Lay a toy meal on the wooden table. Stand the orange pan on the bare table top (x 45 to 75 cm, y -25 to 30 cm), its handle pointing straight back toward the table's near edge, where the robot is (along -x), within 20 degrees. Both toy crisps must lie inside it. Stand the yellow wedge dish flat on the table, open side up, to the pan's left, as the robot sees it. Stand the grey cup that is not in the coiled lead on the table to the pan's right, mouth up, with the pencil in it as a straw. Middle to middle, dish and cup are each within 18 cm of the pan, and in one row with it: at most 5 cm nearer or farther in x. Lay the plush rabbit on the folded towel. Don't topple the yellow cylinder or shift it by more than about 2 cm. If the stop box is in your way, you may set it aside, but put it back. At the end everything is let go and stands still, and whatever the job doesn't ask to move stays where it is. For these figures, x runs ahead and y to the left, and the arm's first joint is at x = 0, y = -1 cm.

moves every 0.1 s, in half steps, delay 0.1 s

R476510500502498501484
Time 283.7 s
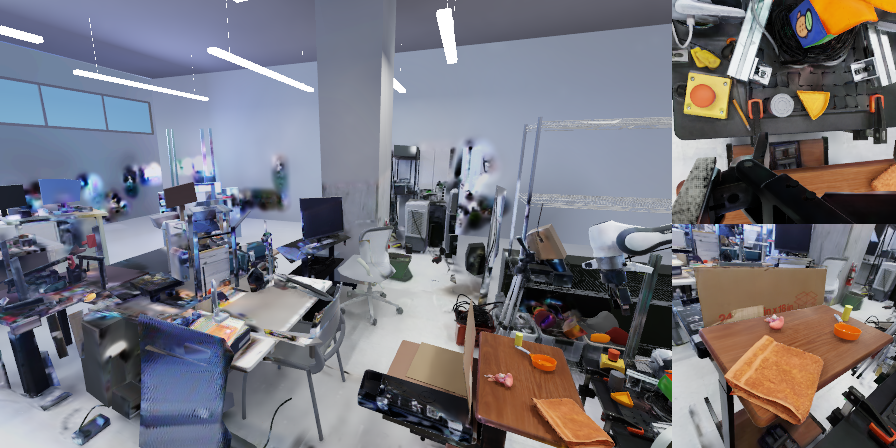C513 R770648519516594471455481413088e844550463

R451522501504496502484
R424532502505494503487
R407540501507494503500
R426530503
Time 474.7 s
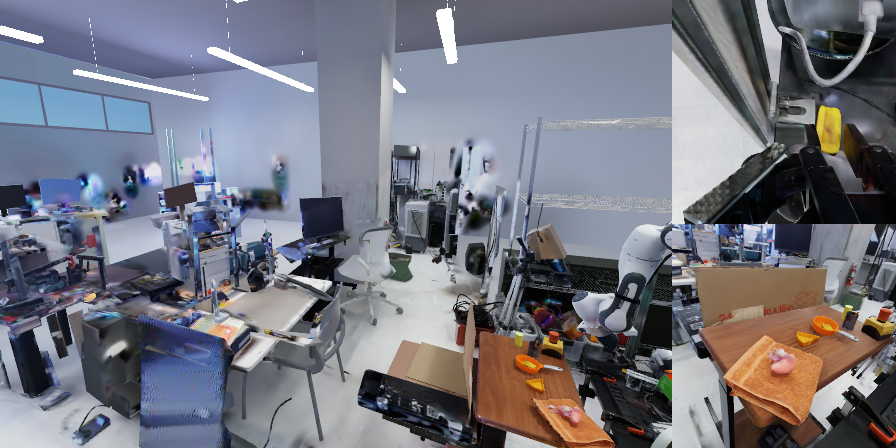C513 R809721543554582480462502407024e794564503

R503522504
R503520504
R503520504
R502520505
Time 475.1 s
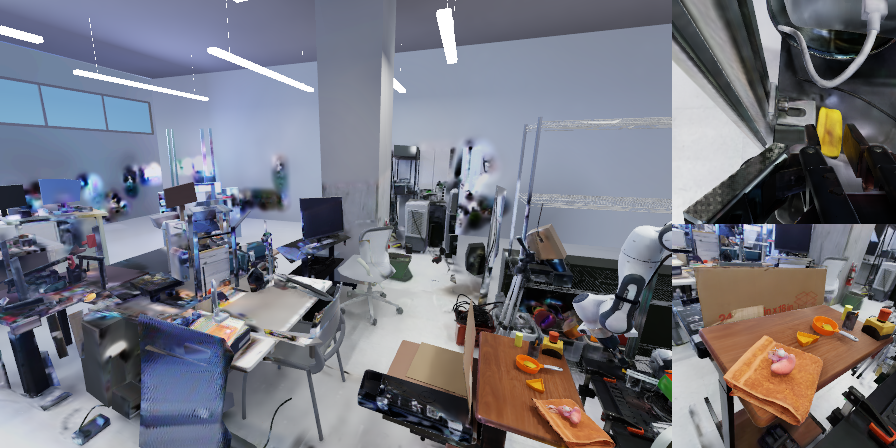C513 R809723543554582480462502407024e793565504

R502520505
R502520505
R503520504
R503520504
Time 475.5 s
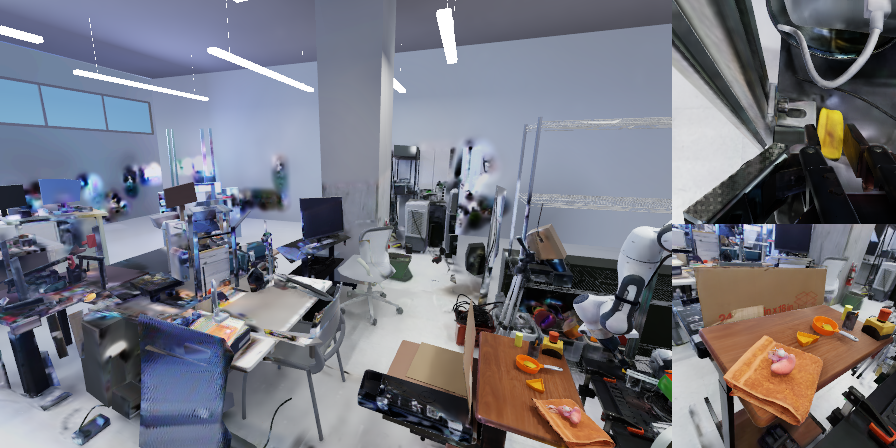C513 R810724543554582480462502407024e793566504

R502518505
R502516505
R501514507
R499514506
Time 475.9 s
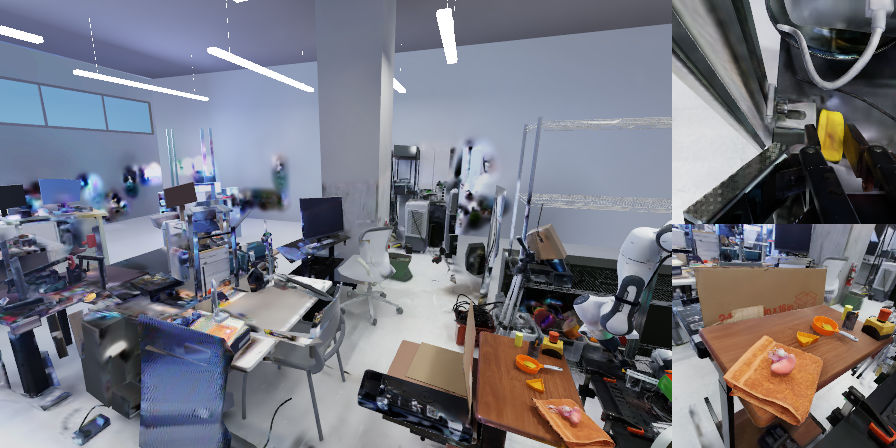C513 R810724542554582480462502407024e792566505

R499512506
R500510504
R503508504
R503504504
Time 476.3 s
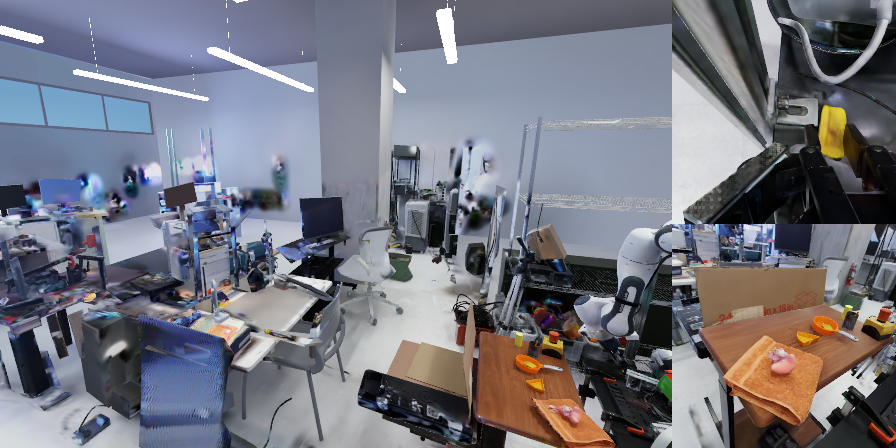C513 R810726543553583481463503407024e792567505

hold
hold
hold
R501498503500500500476
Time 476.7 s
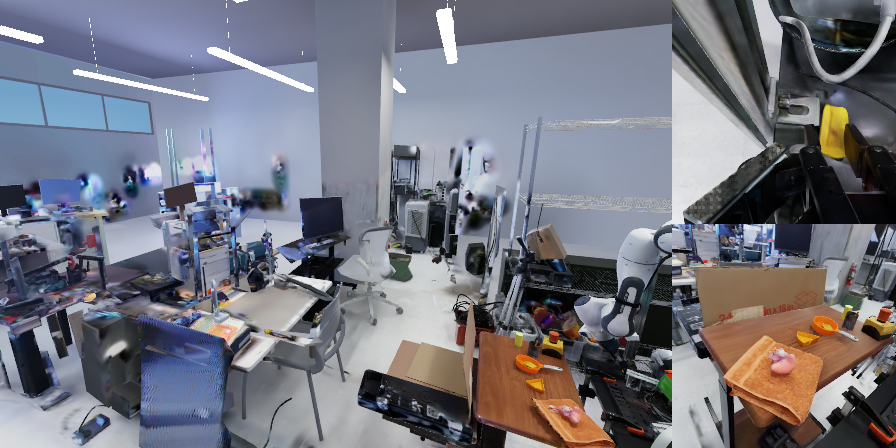C513 R810726543553583482463503407024e792567505

R501496503500500500476
R501496503500500500479
R502496501500500500490
R499496502500500500491
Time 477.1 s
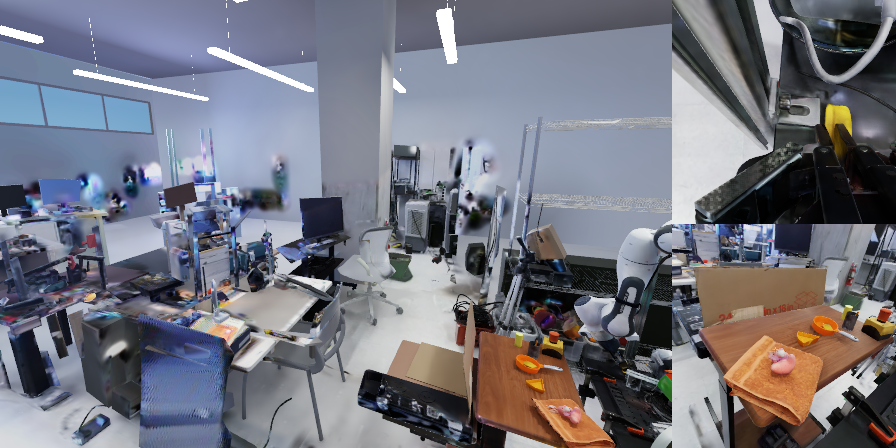C513 R810726543553583482463503407009e792567505

R499496502500500500491
R499496502500500500491
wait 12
R502500496
R502500496
R502500496
R502500496
R502500496
hold
hold
hold
hold
R489480495
R477462493
R457446493
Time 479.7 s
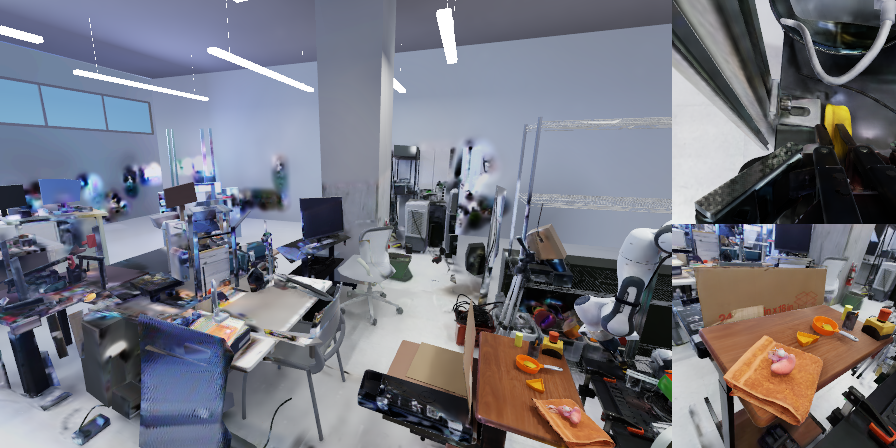C513 R810725543554582482463503407009e792566504

R442440493501504503491
R423446495503510504491
R409458497503516504491
R427474501504516502491
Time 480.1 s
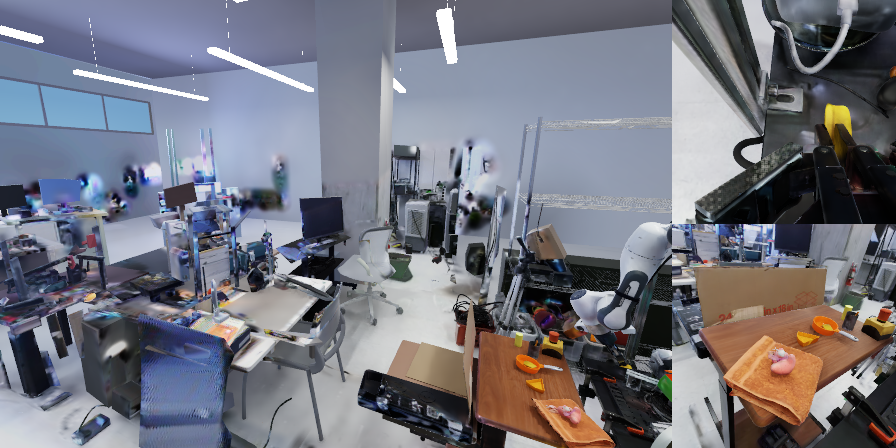C513 R803717542553583481463503407009e795562500

R421484503502516501491
R417488503502518501491
R432494503502516501491
R424494506502518501491
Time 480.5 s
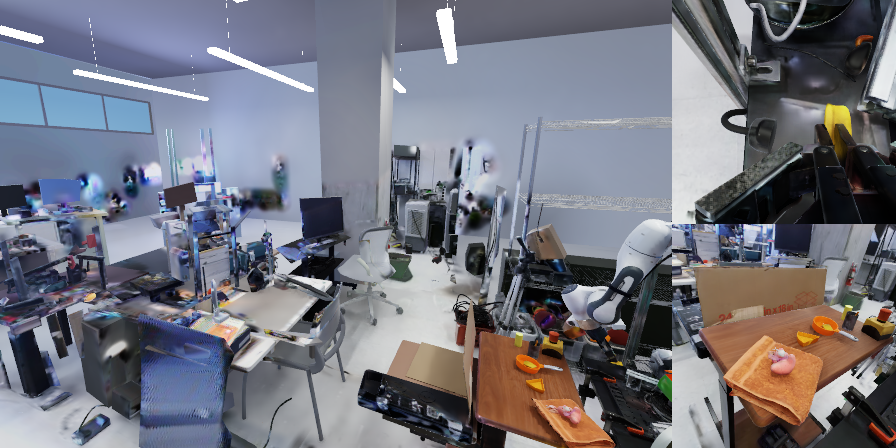C513 R792713542551583479458503409009e795561497

R415496507502520501491
R430500507503516499491
R421502509503516499491
R414504508501518498491
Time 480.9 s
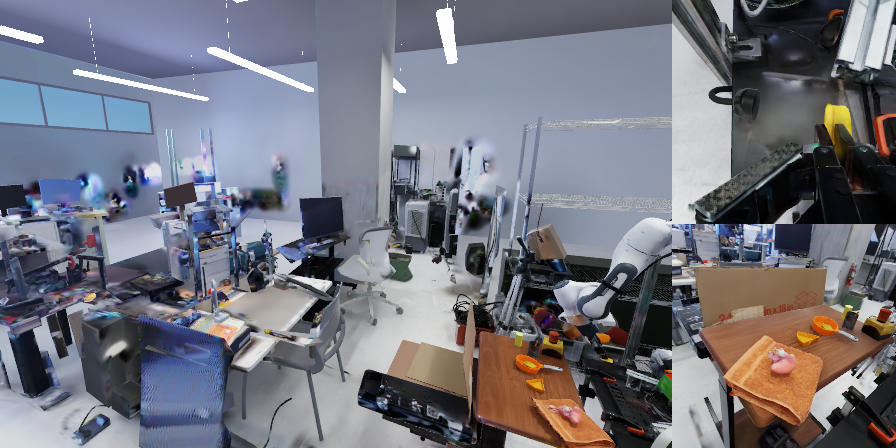C513 R782710542548584477452503412009e793561497

R430508507501516498491
R421508509501518498491
R412508509501520498491
R428510508501516498491
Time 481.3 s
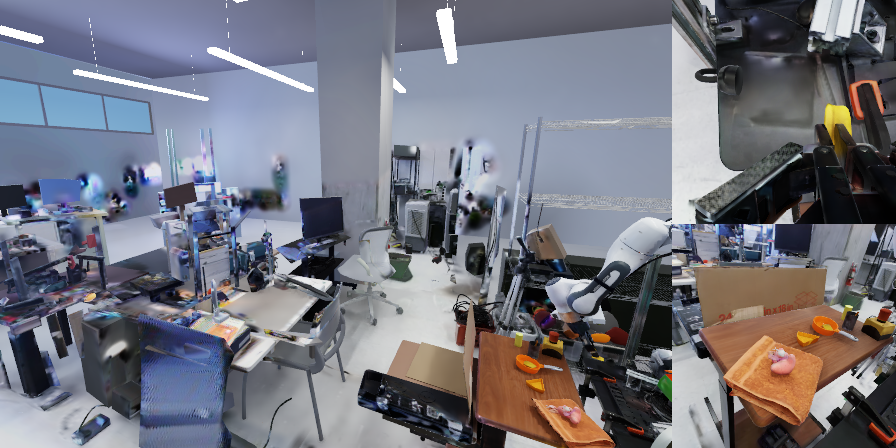C513 R773708542546585474447503415009e791563497

R419510508501516498491
R413508508501520498491
R426512507501516498491
R419510508501518498491
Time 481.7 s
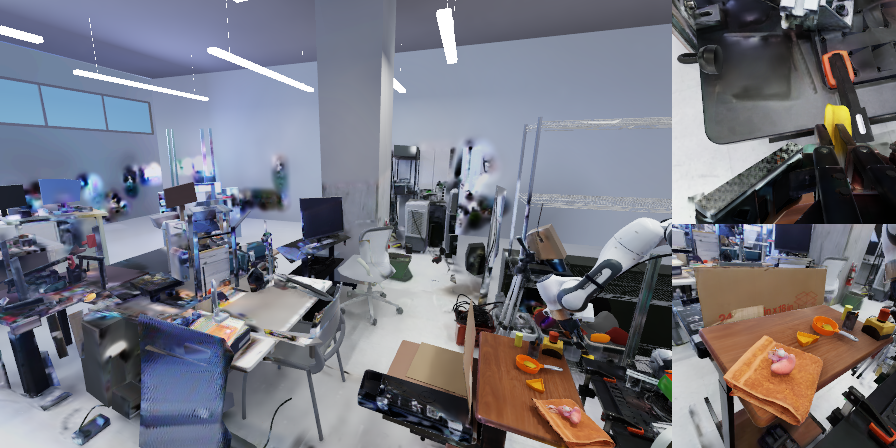C513 R762706543544585472442503419009e788565497

R411510507501520498491
R426512507501516498491
R417510507501516498491
R411510507501520498491
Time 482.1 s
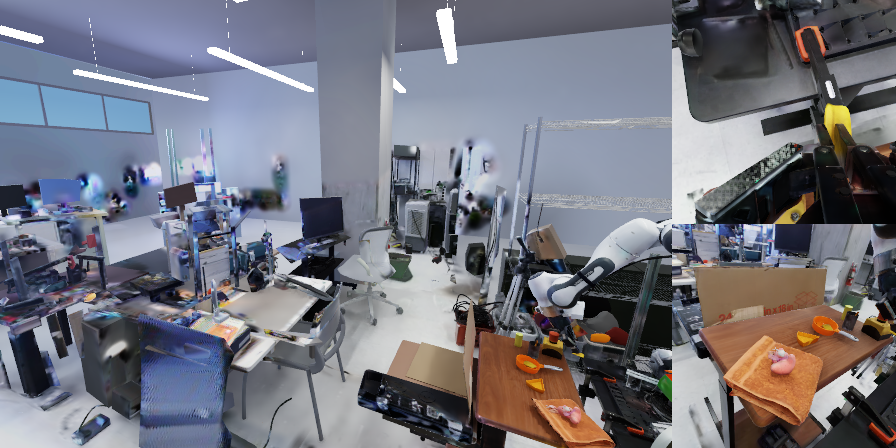C513 R752704543542586470437504423009e785567498

R427514505499516497491
R417512507501518498491
R408512508500520500491
R424514506500516500491
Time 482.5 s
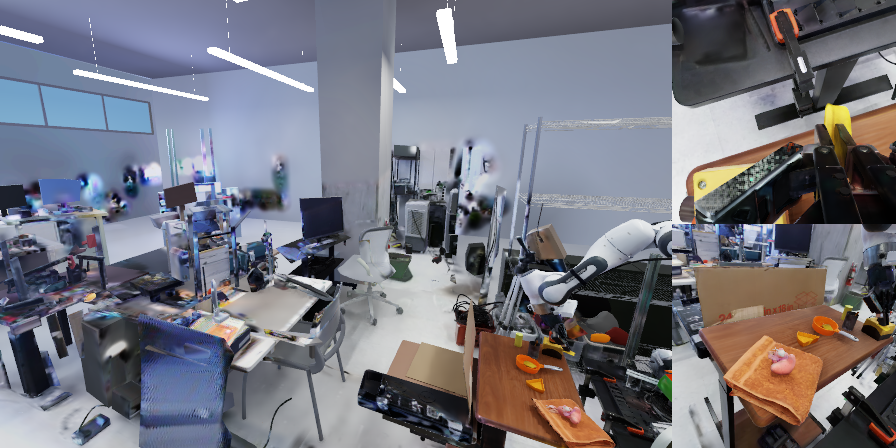C513 R743703544540586468432504427009e782570499

R417514507498518499491
R409514506499520497491
R424516506499516497491
R415516507501516498491
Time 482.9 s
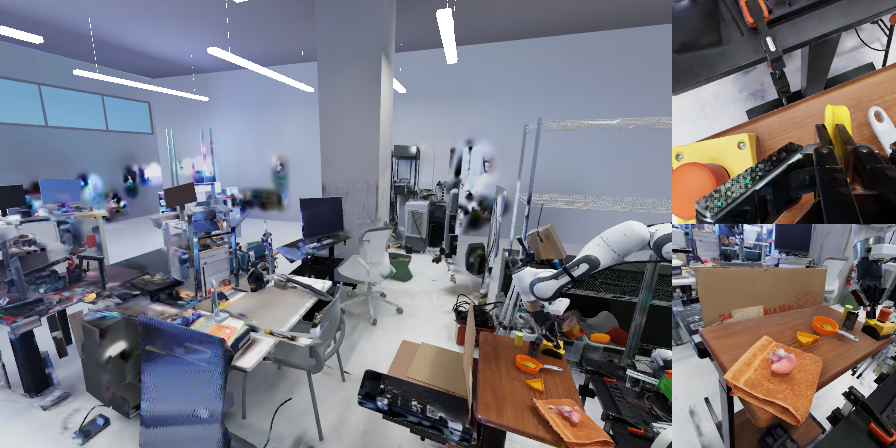C513 R732701544537587466427504431009e778573500

R410516504501518498491
R423516504500516500491
R423516504498516499491
R429518506498516499491
